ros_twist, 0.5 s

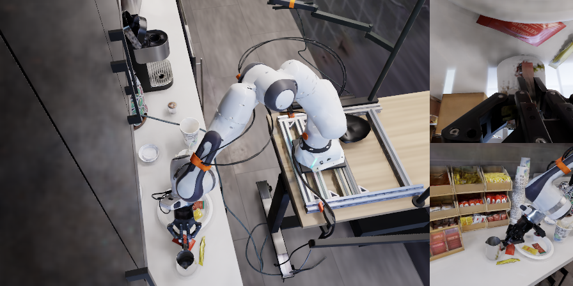R 595 339 64, 7 70 -71, -99 11 0, 15. Camera 563 839 1484, -9 -55 -83, -99 16 0

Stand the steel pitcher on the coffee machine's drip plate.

twist: {linear: {x: 0.001, y: -0.042, z: 0.177}, angular: {x: 0.00, y: 0.01, z: -0.07}}
gripper: {position: 0.000}
